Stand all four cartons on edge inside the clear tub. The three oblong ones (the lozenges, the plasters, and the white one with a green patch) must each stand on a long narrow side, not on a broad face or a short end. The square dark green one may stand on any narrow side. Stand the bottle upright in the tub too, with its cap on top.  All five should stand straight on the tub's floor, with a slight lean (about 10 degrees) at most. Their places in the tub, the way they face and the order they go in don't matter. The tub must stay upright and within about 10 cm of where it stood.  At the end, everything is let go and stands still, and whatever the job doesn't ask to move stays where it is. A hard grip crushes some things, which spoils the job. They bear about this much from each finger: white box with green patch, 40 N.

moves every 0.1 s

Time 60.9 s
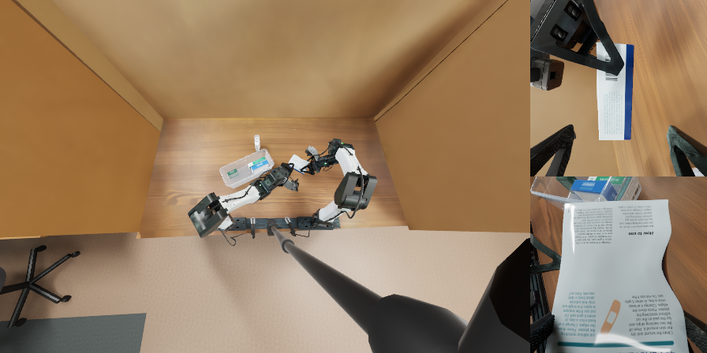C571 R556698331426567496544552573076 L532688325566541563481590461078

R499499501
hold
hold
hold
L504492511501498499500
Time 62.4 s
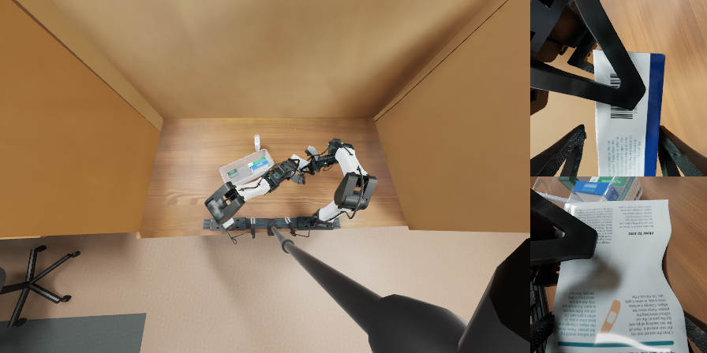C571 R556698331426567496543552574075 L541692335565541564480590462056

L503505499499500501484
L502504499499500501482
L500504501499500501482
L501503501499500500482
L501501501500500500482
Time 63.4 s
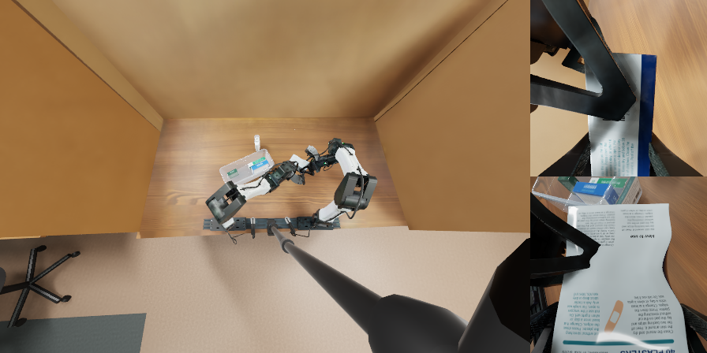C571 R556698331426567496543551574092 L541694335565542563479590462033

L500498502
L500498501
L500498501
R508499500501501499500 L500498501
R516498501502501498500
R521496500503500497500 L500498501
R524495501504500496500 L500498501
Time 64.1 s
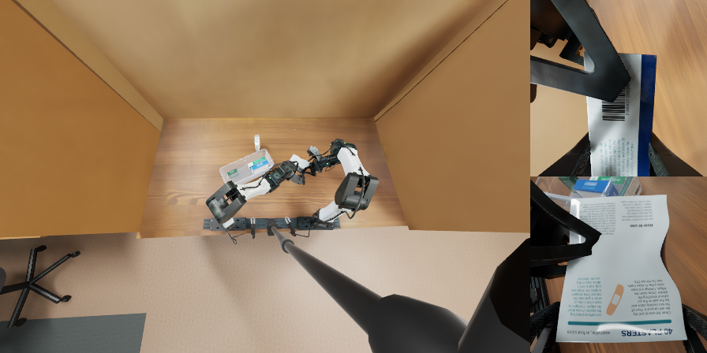C571 R559697330427568496543552574092 L541694335565542563479590462033

R523496500504499497500 L486492503496495499490
R521498498503499498500 L473486505492490498490
R518499498502499498500 L469478505492488496490
R516499496 L466468505492487493490
R516499494501499500500 L465472499489487495490
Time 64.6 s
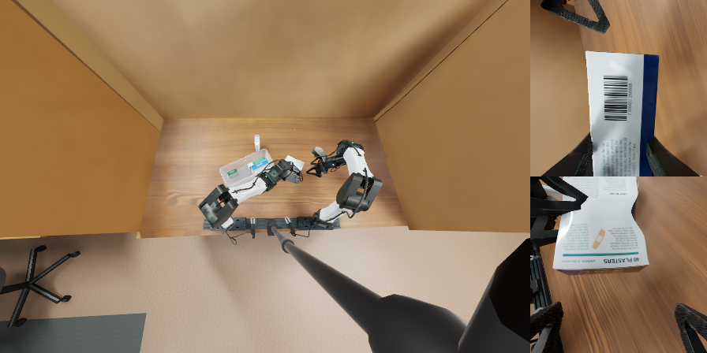C571 R565695328427568496543551574092 L533693334558552562480584449031

R509500495500499501500 L463477497487487496490
R502501497500499501500 L465475498487486495490
R499502499 L465471500487485494490
R500502500 L467468500487485492490
R500502500 L467467501488485492490
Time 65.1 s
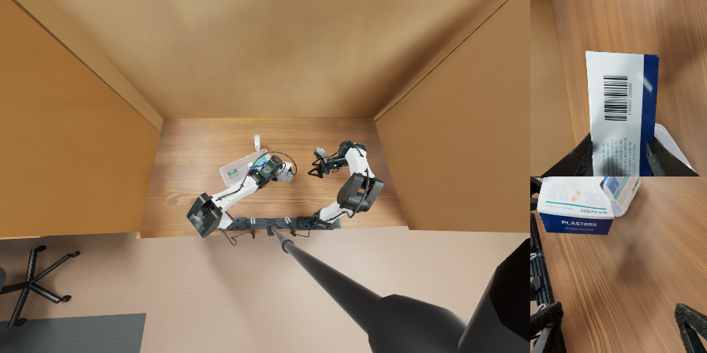C571 R566695327427568496543551575092 L516691331545569557487568428031

R500502500 L466469500488486492490
R500502500 L465472499487486493490
R500502500 L465474499487486493490
R500502500 L465475499487486493490
L465477498488486493490
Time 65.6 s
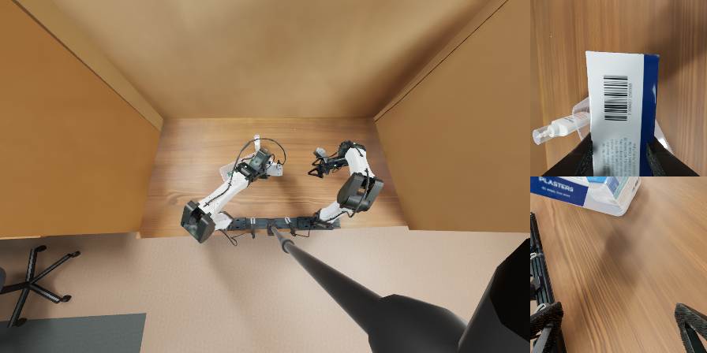C571 R566695327427568495542551575092 L499688329535581547502550413031

L465479498488486493490
L465480497488486494490
L465482497488486494490
L465484497488486494490
L465486497488487495490
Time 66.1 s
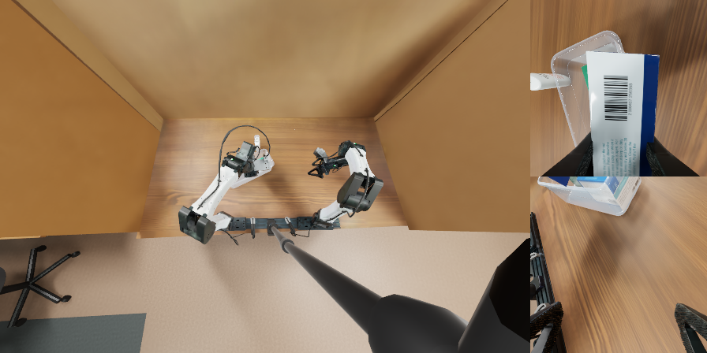C571 R566695327426568495542551575092 L482686327527590534520529406031

L465489496487487496490
L465493497487488496490
L465498497486488497490
L478498499492493497490
L481497500493495497490
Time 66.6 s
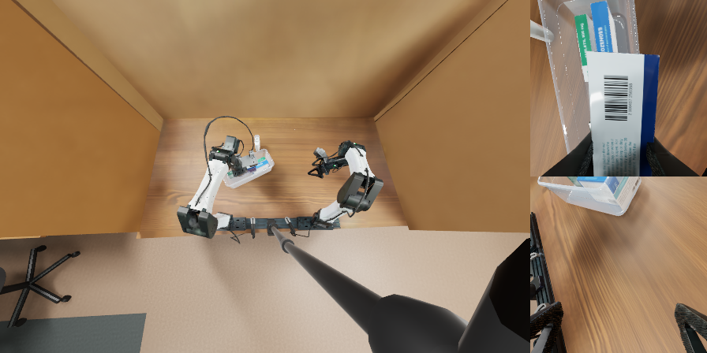C571 R566695327426568495542551575092 L468686325524595520537510408031

L481496498493495497490
L479498499492494498490
L486498500495496498490
L488497500497497499490
L489496499497497499490
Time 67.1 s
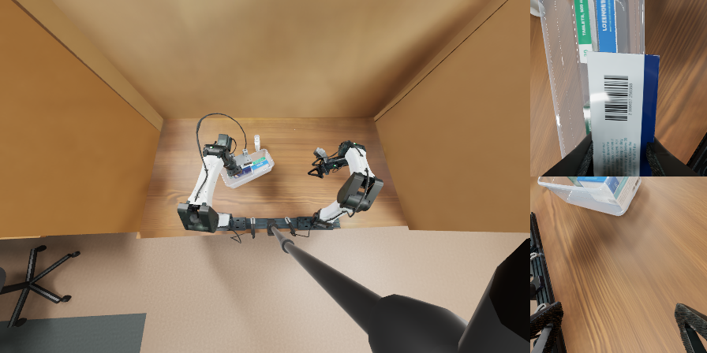C571 R566695327426568495542551575092 L461687324523597512544501410031

L488496499496497499490
L489497500497497499490
L490497500497498498490
L491497499497498498490
L491497500497498499490
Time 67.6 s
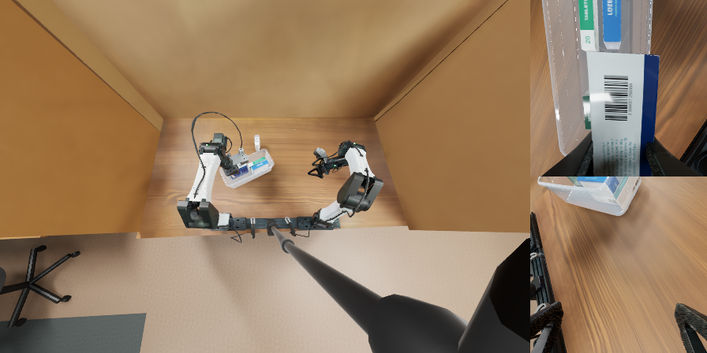C571 R566695327426568495542551575092 L457688324523597508547497412031

L493497500
L495496501
L497495500
L498495500
L498495500
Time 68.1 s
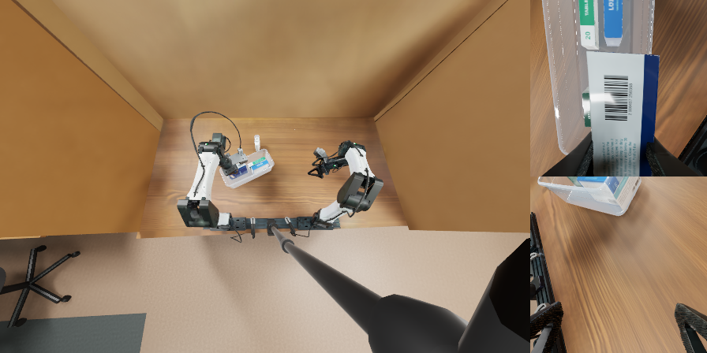C571 R566695327426568495542551575092 L456688324523597507548495412031

L498495500
L499497501
hold
hold
hold
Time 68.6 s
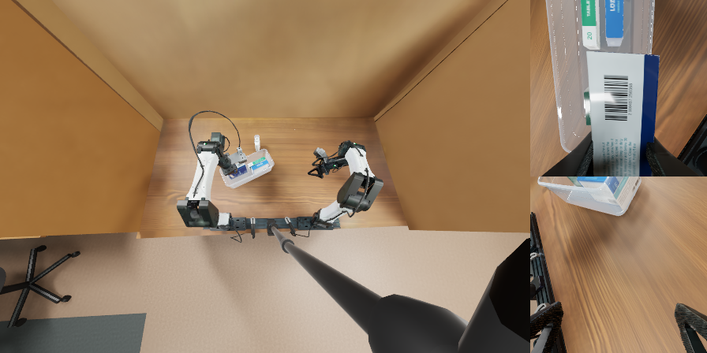C571 R566695327426568495542552575092 L455687324523597508548496412031

hold
hold
L502514497498499500490
L505528495496499500490
L505541491495499500490
L505546488494499500490
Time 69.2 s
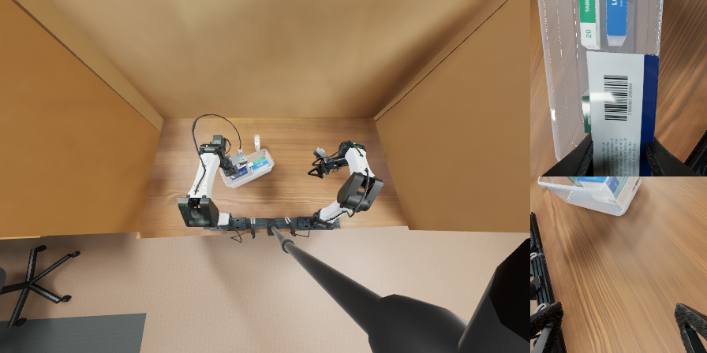C571 R566695327426568495542552575092 L456694324523597508548495413031

L504546489495500500490
L504546489495500500490
L504543488495500500490
L504540487495500500490
L504533488496500500490
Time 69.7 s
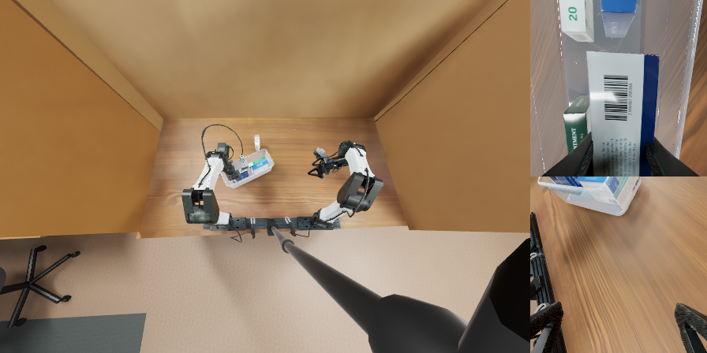C571 R566695327426568495542552575092 L456710324523597507548494413030

L503529488496500500490
L503523489496500500490
L503520489497500500490
L501510494499500500490
L499501499500499500490
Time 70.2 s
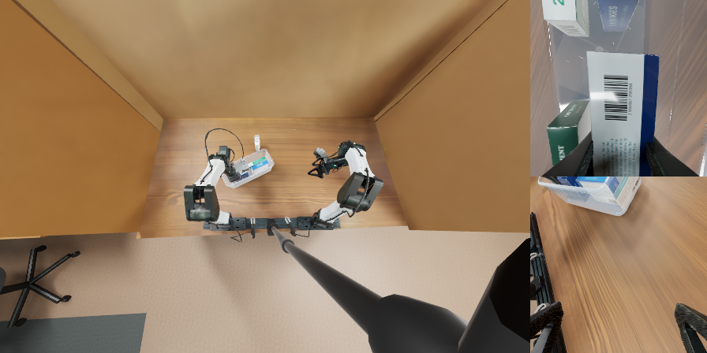C571 R566695327426568495542552575092 L456715324523597506548494413030

L499500499500500500516
L500500499500500500516
L500500499500500500511
hold
hold
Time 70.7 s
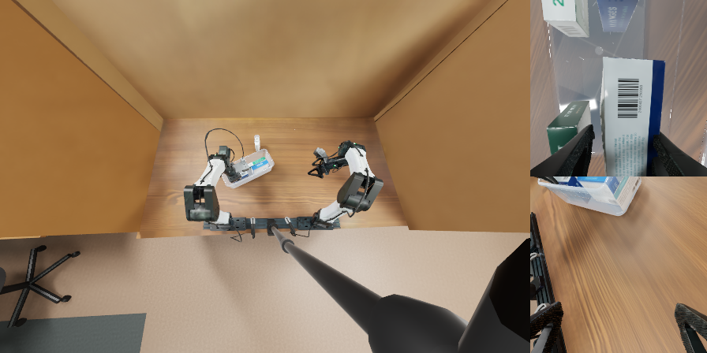C571 R566695327426568495542552575092 L456715324524597506548494413045

hold
L500491501502500500500
L500482502504500500500
L500473504504500500507
L500467504505500500507
L502470511504502499507
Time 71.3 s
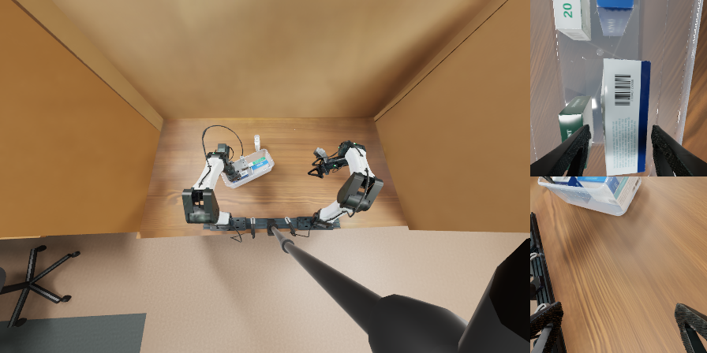C571 R566695327426568495542552575092 L456708324524597506548494413053

L504474515503504498500
L507480526505506497517
L509487532505508496515
L510492534505510495522
L511492535506511495516
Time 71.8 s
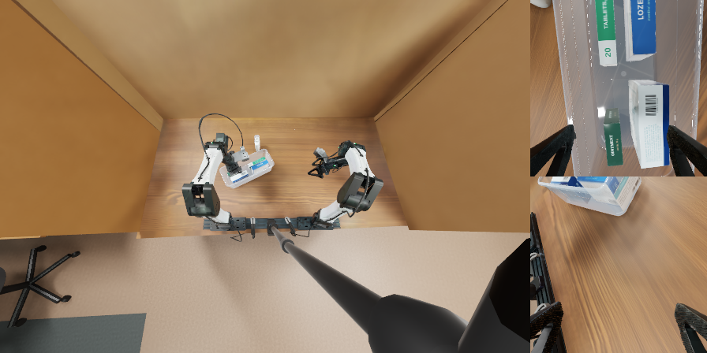C571 R566695327426568495542552575092 L458700336528595512541499409081

L512492535506512494513
L513492535506512494506
L513493536506513494500
L514493536507513494500
L514493536507513494500
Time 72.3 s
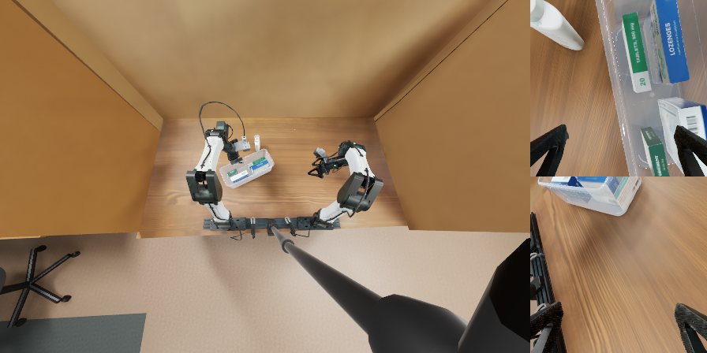C571 R566695327426568495542552575092 L461697352537592515529504404090

L514492535507513494500
L515493536507513493500
L515494536507513493500
L516494536507513493500
L516495535507512494500
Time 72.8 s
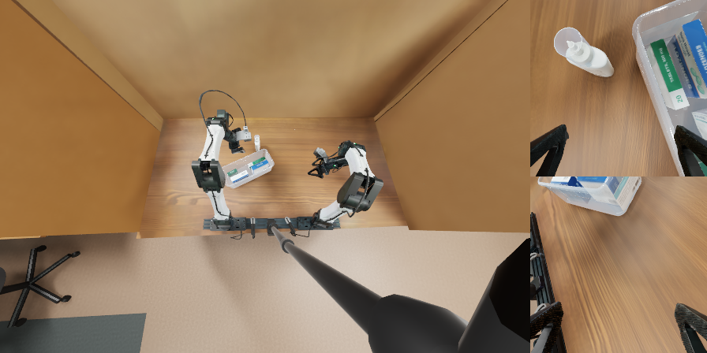C571 R566695327426568495542552575092 L465693368546587518515512402090

L513498524505509495500
L513500520504509495500
L513500519503509496500
L514501521504508496500
L512503516503507497500
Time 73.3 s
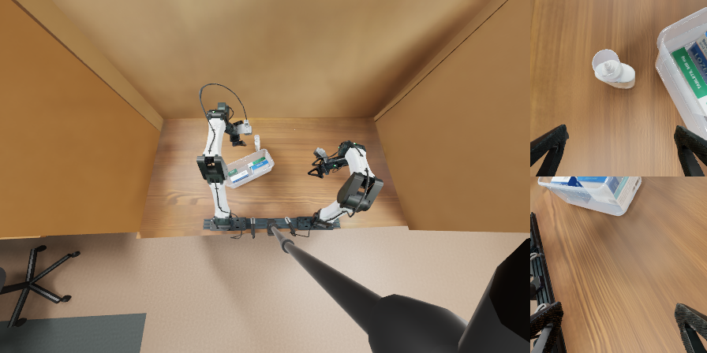C571 R566695327426568495542552575092 L467691378552584519507517402090

L512505511502506497500
L513506509502506497500
L514508507501505497500
L514509505501505497500
L515509504500505497500
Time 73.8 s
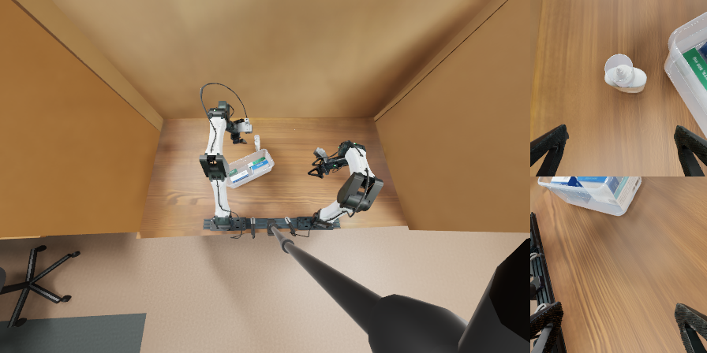C571 R566695327426568495542552575092 L469692381555582519504521402090

L515508505501505498500
L516508505501505498500
L514508502500504498500
L512507501499503498500
L511506500499503499500
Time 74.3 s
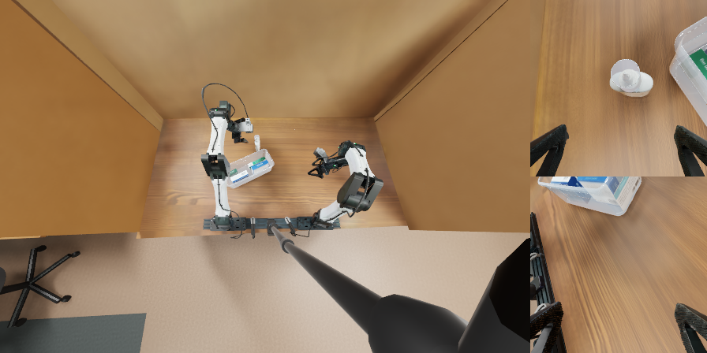C571 R566695327426568495542552575092 L470693383556580520501523403091

L510506499499503499500
L510506498
L510506498
L509506498
L506505499
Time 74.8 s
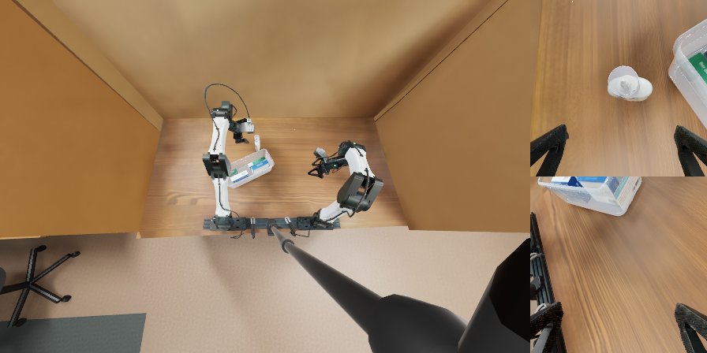C571 R566695327426568495542552575092 L473694383557580518499522402091

L502502500
hold
hold
hold
hold
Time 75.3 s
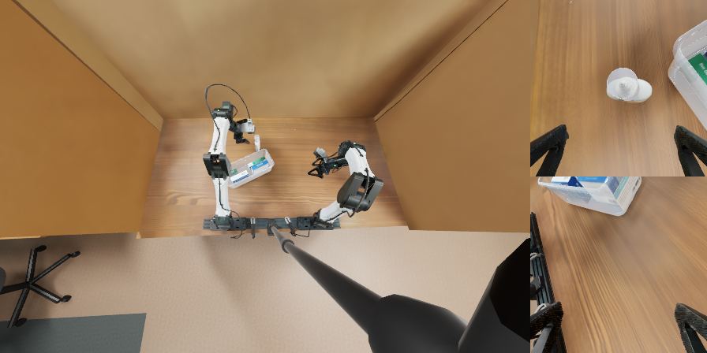C571 R566695327426568495542552575092 L473694383557580517499522402091

hold
hold
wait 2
L502504500498499500491
L505508501497499500491
L507511503498499500492
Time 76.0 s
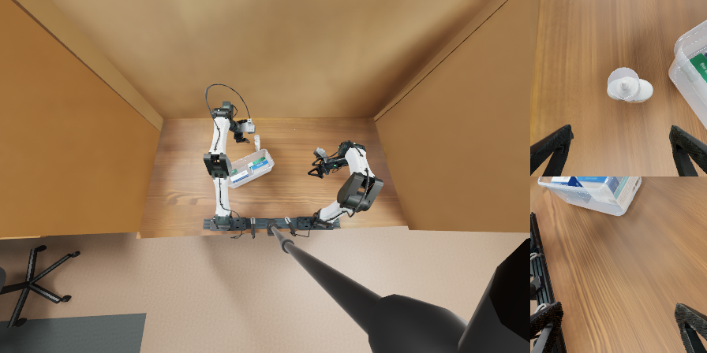C571 R566695327426568495542552575092 L473695383557580517499521402081

L509512505
L514521503496499500500
L519531500492499501500
L515527498492498501500
L515528497492498502500
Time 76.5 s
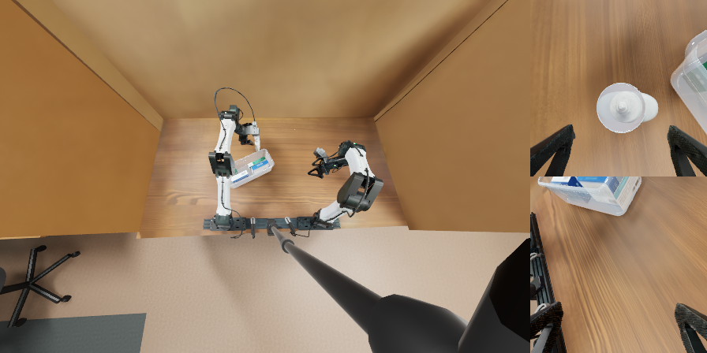C571 R566695327426568495542552575092 L479704384558581511498515401079

L514526498493498502500
L513528499494497503500
L513530499494498503500
L509526495493498503500
L505525492493498503500
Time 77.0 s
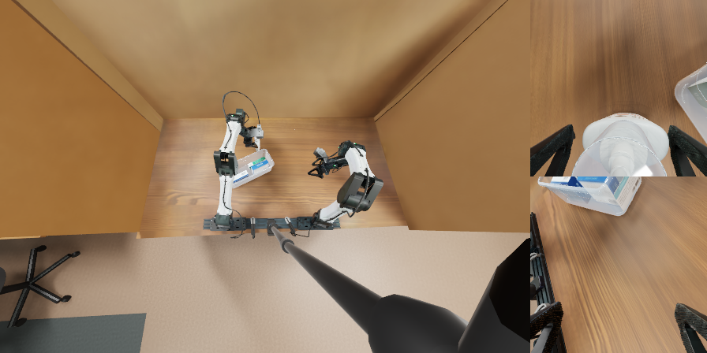C571 R566695327426568495542552575092 L485712383557582506497509400079

L502512496496498502491
L502500498499499500491
L501496499500500500482
L501497499500500500482
L501497500500500500482
